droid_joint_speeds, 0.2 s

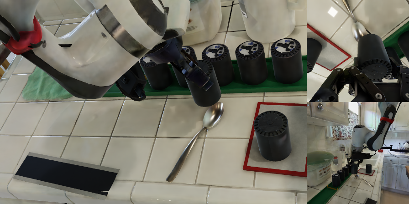R joints 33 27 -25 -130 -23 165 81, 574 50 116, 23 -26 -94, 74 67 0, 60. Camera 0 -202 708, 60 39 -70, 24 -92 -31

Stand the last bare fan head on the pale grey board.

[-0.21, -0.04, -0.06, -0.14, -0.07, 0.19, -0.26, 0.78]
